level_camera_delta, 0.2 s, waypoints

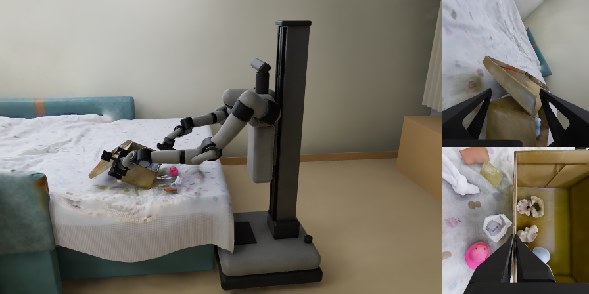R -306 755 1827, -33 80 -50, -93 -38 1, 5. L -503 692 1677, -69 25 67, 28 -77 57, 89. Base. Camera 1047, 0 34 94, 100 0 0

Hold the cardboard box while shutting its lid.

R501501499501500500495 L498494510499501500500 B500500500
